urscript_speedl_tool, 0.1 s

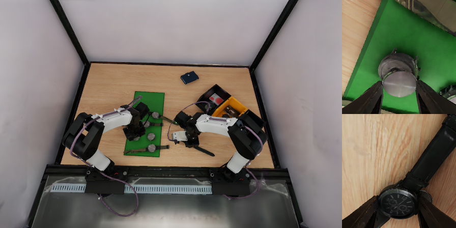R 132 956 374, 1 100 0, -10 0 99, 44. L -157 946 399, -1 100 -1, 88 2 47, 39. Camera 972, 3 87 50, 100 -3 0

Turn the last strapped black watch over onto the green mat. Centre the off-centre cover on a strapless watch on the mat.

speedl(in_tool([-0.007, -0.005, -0.123, 0.03, -0.02, 0.00]), a=5) # right
rq_move(159) # right
speedl(in_tool([-0.005, 0.002, -0.062, 0.03, -0.02, 0.00]), a=5) # left
rq_move(164) # left
